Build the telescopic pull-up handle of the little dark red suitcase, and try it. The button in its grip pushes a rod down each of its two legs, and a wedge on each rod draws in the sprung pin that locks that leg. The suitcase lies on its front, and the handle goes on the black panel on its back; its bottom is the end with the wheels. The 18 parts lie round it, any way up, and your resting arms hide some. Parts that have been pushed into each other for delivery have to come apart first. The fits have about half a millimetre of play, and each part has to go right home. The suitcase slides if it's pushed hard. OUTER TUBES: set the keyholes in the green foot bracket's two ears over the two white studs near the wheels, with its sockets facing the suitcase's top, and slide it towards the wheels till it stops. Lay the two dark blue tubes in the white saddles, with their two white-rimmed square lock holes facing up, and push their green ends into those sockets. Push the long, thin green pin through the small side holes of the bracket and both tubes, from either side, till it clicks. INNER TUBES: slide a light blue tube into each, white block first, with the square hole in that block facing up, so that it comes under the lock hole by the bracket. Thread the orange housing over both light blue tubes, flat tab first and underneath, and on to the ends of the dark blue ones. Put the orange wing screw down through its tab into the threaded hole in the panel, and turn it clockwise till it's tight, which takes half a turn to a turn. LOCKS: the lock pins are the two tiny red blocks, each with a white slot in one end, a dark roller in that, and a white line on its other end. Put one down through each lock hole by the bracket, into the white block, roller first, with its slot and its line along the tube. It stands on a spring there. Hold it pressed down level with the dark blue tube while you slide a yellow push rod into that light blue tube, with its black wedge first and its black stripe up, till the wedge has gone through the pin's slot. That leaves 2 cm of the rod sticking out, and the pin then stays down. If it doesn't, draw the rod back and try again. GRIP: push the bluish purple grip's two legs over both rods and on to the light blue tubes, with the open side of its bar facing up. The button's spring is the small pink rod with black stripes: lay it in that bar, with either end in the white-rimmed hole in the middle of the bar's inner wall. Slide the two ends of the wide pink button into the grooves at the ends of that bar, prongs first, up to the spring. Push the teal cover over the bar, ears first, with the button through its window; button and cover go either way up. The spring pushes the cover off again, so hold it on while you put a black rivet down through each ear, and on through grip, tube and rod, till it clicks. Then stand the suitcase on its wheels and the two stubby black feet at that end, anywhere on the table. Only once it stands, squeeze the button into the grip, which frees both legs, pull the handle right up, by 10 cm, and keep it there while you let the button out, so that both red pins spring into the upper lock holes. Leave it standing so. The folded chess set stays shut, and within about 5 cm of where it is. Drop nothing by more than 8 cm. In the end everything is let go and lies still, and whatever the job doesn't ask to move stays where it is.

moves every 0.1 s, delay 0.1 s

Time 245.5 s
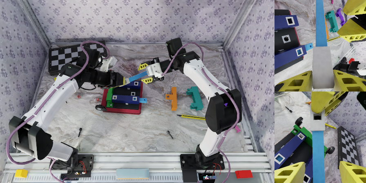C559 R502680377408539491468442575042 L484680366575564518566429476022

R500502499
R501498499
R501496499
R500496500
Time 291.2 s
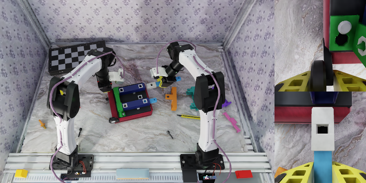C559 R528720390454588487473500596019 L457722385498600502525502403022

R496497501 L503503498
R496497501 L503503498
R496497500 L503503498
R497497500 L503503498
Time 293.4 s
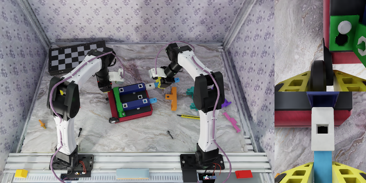C559 R526722390453587487475501597019 L457722385498600502525502403022

R499492501503501501490 L503503498
R500491501503501501490 L503503498
R500490501503501501490 L503503498
R500490501 L503503498
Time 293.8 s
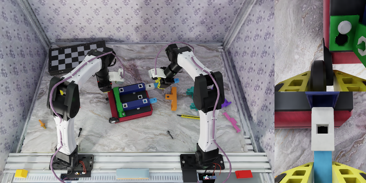C559 R526722390453587487475501597019 L457722385498600502525502403022

R500491501 L503503498
R500494500 L503503498
L503503498
L503503499
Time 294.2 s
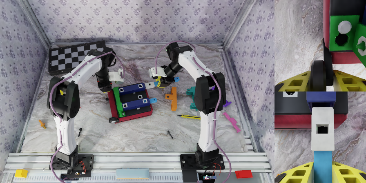C559 R526719390452587490476498597019 L457722385498600502525502403022

R500502500 L503503498
L503503498
L503503498
R499501500 L503503498
R497501499 L503503498
R496501499 L503503499
R495501498 L503503499
R495501498500499499490 L503503498
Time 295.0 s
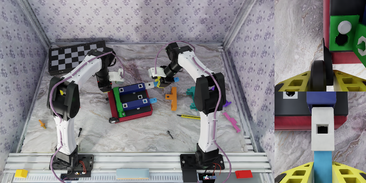C559 R525719389452587490476498597019 L457722385498600502525502403022

R495501498 L503503499
R495500498 L503503499
R495500499 L503503499
R495500499 L503503499
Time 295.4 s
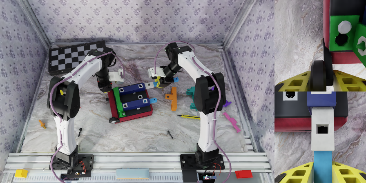C559 R525719389452587489476499597019 L457722385499600501526501403022

R496500499 L502502499
R497500499 L502502500
R497501499 L502502500
R497500500 L502501500
R498500500 L502501500
L502501500
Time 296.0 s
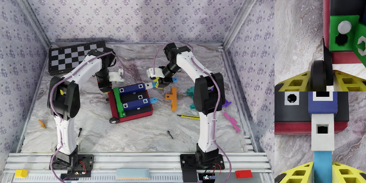C559 R523719389452587489475499597019 L457722384499600500526501403022

R504500503 L502501500
R505500503 L502501500
R504500502 L502501500
R504500502 L502501500
R503500502 L502501500
R499500500
R494500499 L501501499
R489500497 L501501499
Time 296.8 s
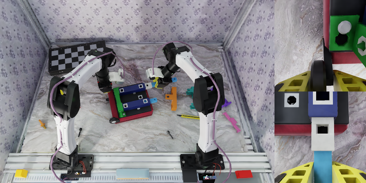C559 R522719389452587489475498597019 L457722384499600500526501403022

R486500496 L501501499
R480500495 L501501498
R477500495 L501501498
R476500495 L501501499
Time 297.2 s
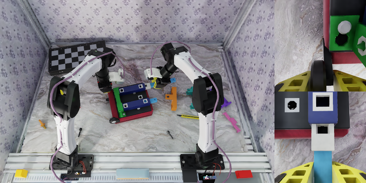C559 R521719388453588489476499597019 L457722384499600500526501404022

R472500494 L501501499
R473501494 L501501499
R474501493 L502501499
R474501492 L502501499
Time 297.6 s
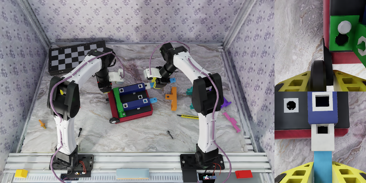C559 R520719388455589490477499597019 L457722384499600500527500404022

R474501493499498503490 L502501499
R474501493499498503490 L502501499
R474501493499498503490 L502501499
R474501492499498504490 L502501499
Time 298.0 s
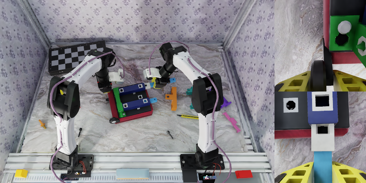C559 R520719388456589490477499597019 L457722384499600500527500404022

R474502492499498504490 L502501499
R474502492499498504490 L502501499
R474502492499498504490 L502501499
R474502492499498504490 L502501499
R474502492499498504490 L502501499
R474502492499498504490 L502501499
R500500500500500500490 L502501499
L502501499
L502501499
R497500501 L502501499
R499501502500499502490 L502501499
R501502503500499503490 L502501499
R502503503500498505490 L502501499
R502504503499497506490 L502501499
R501503503499497506490 L502501499
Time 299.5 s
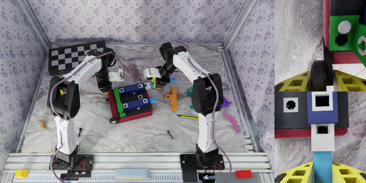C559 R521718388456589490476499597019 L457722384499600500527500404022

R500504502499498505490 L502501499
R499504501498499504490 L502501499
R499505501498499504490 L502501499
R499505501498499504490 L502501499
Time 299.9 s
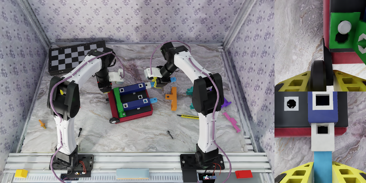C559 R521718389454588490475498597019 L457722384499600500527500404022

R499505501498499503490 L502501499
R499505501 L502501499
R499504501 L502501499
R499502500 L502501499
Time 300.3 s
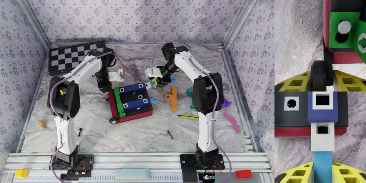C559 R521719389452587488474499597019 L457722384499600500527500404022

L502501499
L502501499
L502501499
L502501499
R496500499 L502501499
R492500498 L502501499
R490500498 L502501499
R489500498 L502501499
R487500497 L502501499
R487500497 L502501499
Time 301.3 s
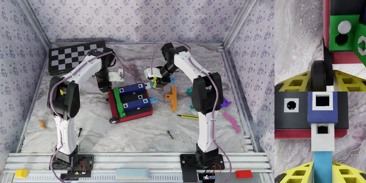C559 R520719389452587488474499596019 L457722384499600500527500404022

R489500498 L502501499
R492500498 L502501499
R493500498 L502501499
R493500498 L502501499
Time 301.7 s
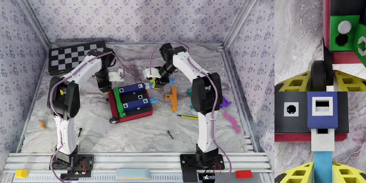C559 R519719388452587488474499597019 L457722384499600500527500404022

R493500498 L502501499
R493500498 L502501499
R494500498 L502501499
R497500499 L502501499
L502501499
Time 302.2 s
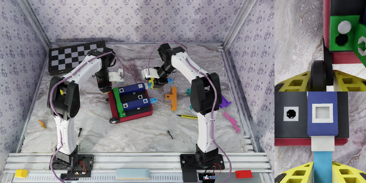C559 R517719388452587488474499597019 L457722384499600500527500404022

L502501499
L502501499
L502501499
L502501499
R497500499 L502501499
R493500498 L502501499
R490500497 L502501499
R487500496 L502501499
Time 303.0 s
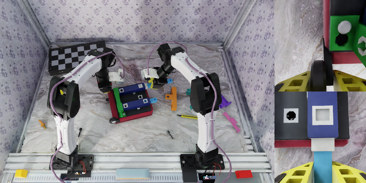C559 R516719387452587488475500597019 L457722384499600500527500404022

R489500497 L502501499
R494500498 L502501499
R498500499 L502501499
L502501499
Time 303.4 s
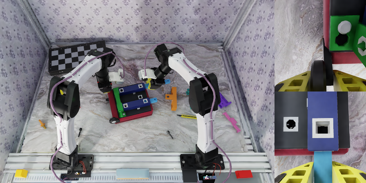C559 R513719387452587488475499597019 L457722384499600500527500404022

L502501499
L502501499
L502501499
L502501499
L502501499
L502501499
L502501499
L502501499
L502501499
R499500499500499500525 L502501499
R499500499500499500525 L502501499
R500501499500500500517 L502501499
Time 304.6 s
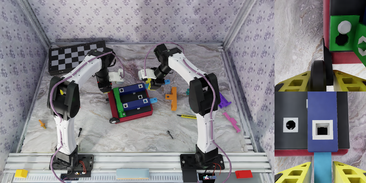C559 R512719387451587489474498597042 L457722384499600500527500404022

R502501499 L502501499
R504501500 L502501499
R504501499 L502501499
R518502504 L502501499
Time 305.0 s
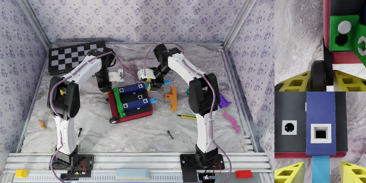C559 R512719387451586489474498597042 L457722384499600500527500404022

R532504508499500500500 L502501499
R548504513499500501500 L502501499
R559506514498499502500 L502501499
R561508511497498502500 L502501499
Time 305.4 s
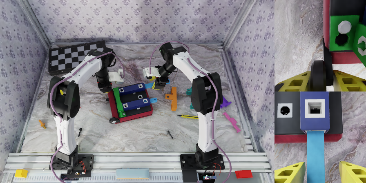C559 R521719391450586491477496597042 L457722384499600500527500404022

R557510508497496503500 L502501499
R548509506497494503500 L502501499
R541506506497494503500 L502501499
R531503503497494503460 L502501499
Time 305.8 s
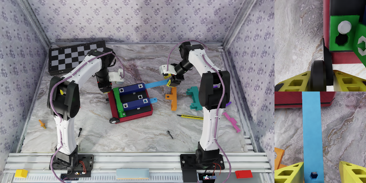C559 R540722396448585491478497598042 L457722384499600500527500404022

R524502499497495503460 L502501499
R509502494496495502481 L502501499
R498501491496496502500 L502501499
R490501491496496501500 L502501499
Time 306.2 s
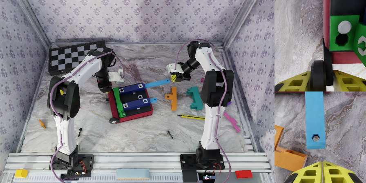C559 R547722398447584491476496597000 L457722384499600500527500404022

R486502491496497501500 L502501499
R488502491496498501500 L502501499
R493502492496498501500 L502501499
R498502494496500501500 L502501499
